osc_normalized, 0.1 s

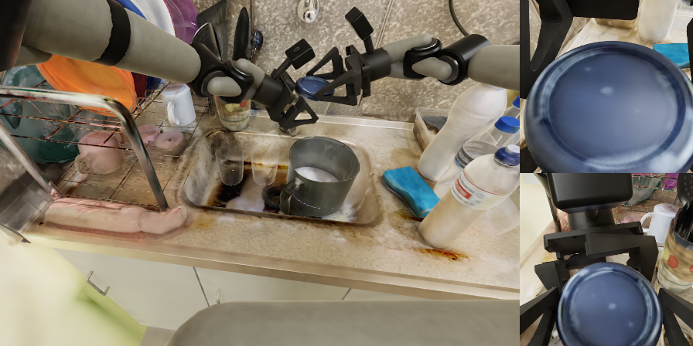R 558 -62 215, -5 94 -34, 100 5 2, 82. L 558 -49 161, 24 -83 -51, -97 -24 -6, 74. Base. Camera 65 60 462, 70 -2 -72, -1 -100 1

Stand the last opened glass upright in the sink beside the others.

[-0.001, 0.008, 0.039, 0.003, -0.014, 0.007, -0.51, -0.005, 0.004, -0.019, 0.000, 0.010, 0.002, -0.22, 0.000, 0.000, 0.000]
